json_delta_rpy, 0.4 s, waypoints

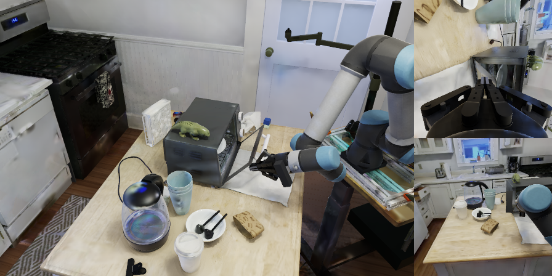R 567 3 144, 53 -68 -50, 31 -39 86, 1. Camera 1084 805 951, -31 -75 -58, -92 38 0

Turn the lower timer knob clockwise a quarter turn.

{"arm": {"position": {"x": 38.6, "y": -34.6, "z": 40.3}, "rotation": {"roll": -2.3, "pitch": -1.9, "yaw": -0.2}, "grip": 0.00}}
